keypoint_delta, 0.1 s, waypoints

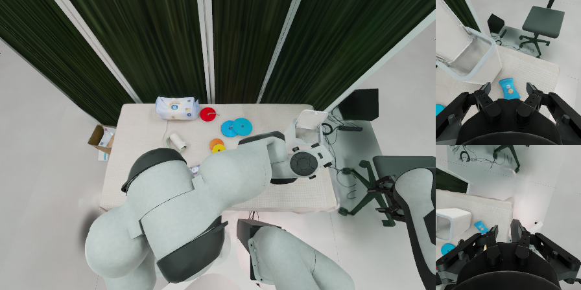R 538 588 32, 0 100 0, 17 0 -99, 50. L 392 734 203, 46 85 25, 40 5 -92, 85. Camera 889, 0 93 36, 100 0 0

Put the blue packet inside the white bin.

R500500499500501505501501496 L482553477518490516478504505
